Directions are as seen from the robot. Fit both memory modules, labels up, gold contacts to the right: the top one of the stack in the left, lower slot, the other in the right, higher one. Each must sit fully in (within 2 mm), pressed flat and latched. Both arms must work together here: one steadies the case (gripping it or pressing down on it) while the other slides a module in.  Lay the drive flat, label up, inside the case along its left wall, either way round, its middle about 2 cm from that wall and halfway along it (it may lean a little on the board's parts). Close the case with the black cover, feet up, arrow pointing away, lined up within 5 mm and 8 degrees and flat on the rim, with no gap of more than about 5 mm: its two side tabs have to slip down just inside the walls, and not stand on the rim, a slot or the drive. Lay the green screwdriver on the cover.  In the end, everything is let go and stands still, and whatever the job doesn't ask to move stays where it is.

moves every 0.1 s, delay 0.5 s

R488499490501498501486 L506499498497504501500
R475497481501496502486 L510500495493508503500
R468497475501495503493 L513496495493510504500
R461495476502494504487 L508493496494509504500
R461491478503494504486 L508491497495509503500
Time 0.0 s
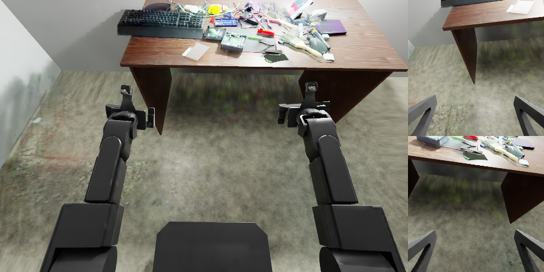C560 R580627351513551585599484494099e581608232 L439630352491553584599516500099e432607234

R464491477503494503493 L510490499495510503500
R465492477503494503487 L509490500495510504500
R464493476502494503487 L509491500494509504500
R464493477502494503493 L510492499494509503500
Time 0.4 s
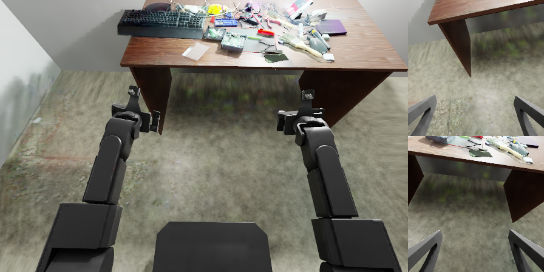C560 R573628342509551586599487498078e579609224 L445632348499563577597519486099e429606235

R463492477503494504486 L511492499495510503500
R464492476503495504486 L509492498494510504500
R465492476502495504494 L508492498494509504500
R465492476502494504487 L509492500495509503495
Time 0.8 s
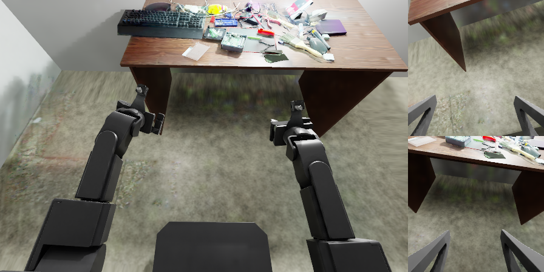C560 R563627334502549587599489504060e576609216 L450631346506571571594520472099e426605237

R466491477503494503487 L510493498494510503495
R466492476502495503493 L508494498494509504500
R465493475501495504487 L508494499494509504500
R464492476502495505486e496496483 L510495498494509503500
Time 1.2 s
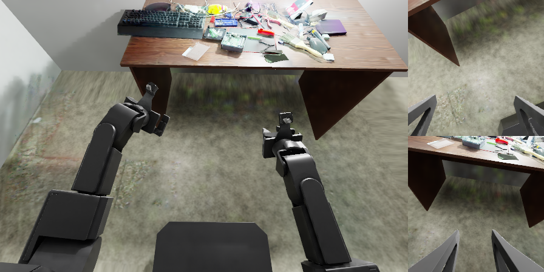C560 R549626324494547588599493511042e572609207 L457629344513579560587520455099e423603242

R467492477502495504493e499496485 L509495499494509503500
R466492476502493503487 L508498498493509504500
R470492476502495503487 L506499499493508504500
R472494478502496503500 L506499499493507503500
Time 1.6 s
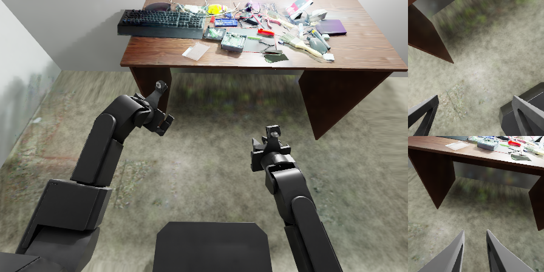C560 R540625316488546588598494517024e569608200 L462628341517585550580518442094e422601247

R477493485501497503500 L502500500495505503500e489489515
R487493494501498502500e503500501 L507499499494507502500e488486518
R494492500e507501505 L505499496493509505500
R495494500 L504498499494507504500
